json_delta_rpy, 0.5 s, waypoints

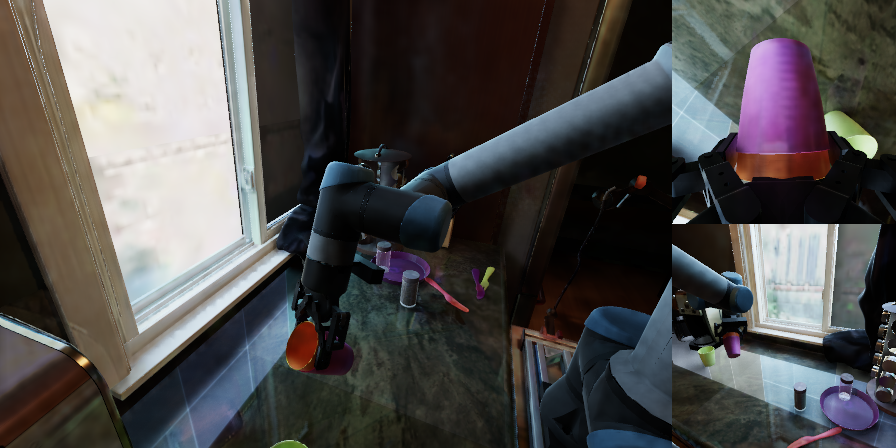R 451 176 148, 7 32 -95, -83 55 12, 74. Camera 240 528 551, 39 -83 -40, -90 -43 1

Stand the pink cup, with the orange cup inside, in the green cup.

{"arm": {"position": {"x": -18.9, "y": 56.6, "z": 35.1}, "rotation": {"roll": 17.9, "pitch": -11.4, "yaw": 6.2}, "grip": 0.40}}
